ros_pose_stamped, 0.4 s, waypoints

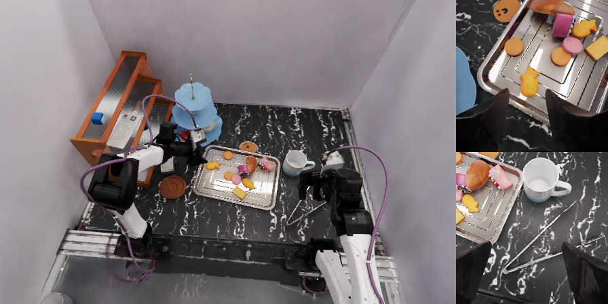R 215 -271 207, 82 19 -53, 22 -98 0, 91. L 360 126 102, 33 -83 -46, -93 -36 -1, 50. Camera -198 8 973, 56 2 -83, 7 -100 2
right_pose: {position: {x: 0.2154, y: -0.2706, z: 0.2072}, orientation: {x: -0.870, y: -0.098, z: -0.480, w: 0.052}}
right_gripper: {position: 0.0906}
left_pose: {position: {x: 0.3598, y: 0.1260, z: 0.1022}, orientation: {x: 0.703, y: -0.484, z: 0.434, w: 0.290}}
left_gripper: {position: 0.0495}

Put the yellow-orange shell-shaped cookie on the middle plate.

right_pose: {position: {x: 0.2153, y: -0.2706, z: 0.2072}, orientation: {x: -0.870, y: -0.098, z: -0.479, w: 0.052}}
right_gripper: {position: 0.0912}
left_pose: {position: {x: 0.3545, y: 0.1220, z: 0.0921}, orientation: {x: 0.697, y: -0.490, z: 0.421, w: 0.311}}
left_gripper: {position: 0.0493}
